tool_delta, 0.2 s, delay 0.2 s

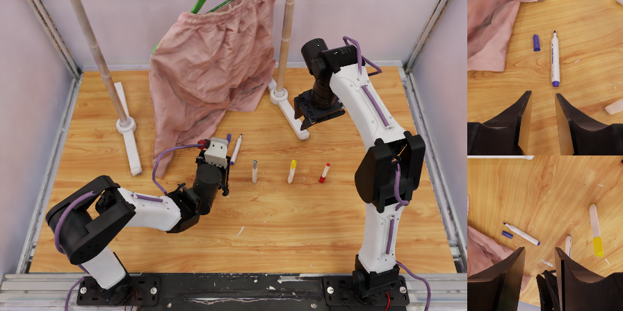R 159 799 566, 2 98 18, 35 16 -92, 34. L -62 891 497, 24 29 93, 97 3 -26, 27. Camera 979, -2 86 50, 100 3 0

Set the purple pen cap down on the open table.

R500500500500500500499 L510493553500489497499
